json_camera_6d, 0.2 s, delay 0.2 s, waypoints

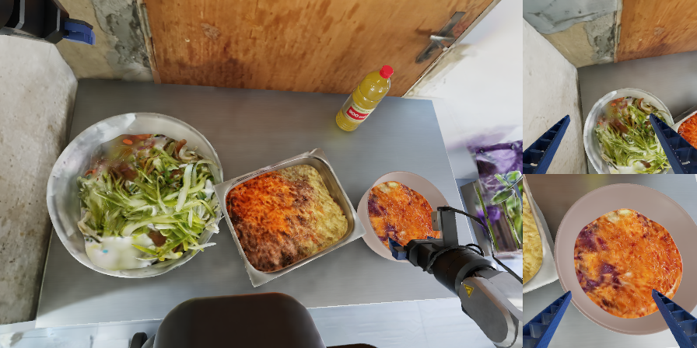R 377 168 782, -8 -15 99, 100 -1 8, 100. L -315 -213 471, -10 -21 97, 98 13 13, 101. Camera 886, 16 -36 -92
{"right": {"position": [0.377, 0.168, 0.782], "rotation": [-0.003, -0.989, -0.151, 0.997, -0.015, 0.079], "gripper": 0.100}, "left": {"position": [-0.315, -0.213, 0.471], "rotation": [0.158, -0.968, -0.195, 0.983, 0.134, 0.127], "gripper": 0.101}}

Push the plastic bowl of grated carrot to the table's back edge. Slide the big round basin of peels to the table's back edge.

{"right": {"position": [0.384, 0.232, 0.758], "rotation": [0.254, -0.959, -0.125, 0.967, 0.247, 0.070], "gripper": 0.101}, "left": {"position": [-0.315, -0.213, 0.471], "rotation": [0.158, -0.968, -0.195, 0.983, 0.134, 0.127], "gripper": 0.101}}
